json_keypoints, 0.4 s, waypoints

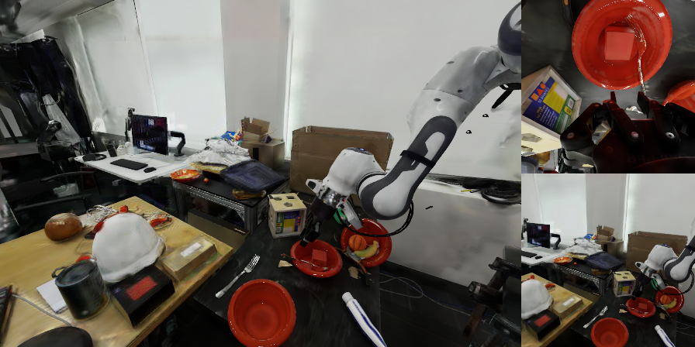R 622 56 115, 26 23 -94, -58 81 4, 42. Camera 323 524 565, 70 -62 -36, -66 -75 1
{"arm": {"points": [590.9, 28.3, 227.1, 640.4, 31.2, 113.5, 604.4, 81.3, 115.9]}}

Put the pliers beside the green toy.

{"arm": {"points": [582.8, 74.2, 234.7, 633.9, 87.9, 123.3, 592.4, 126.3, 123.4]}}
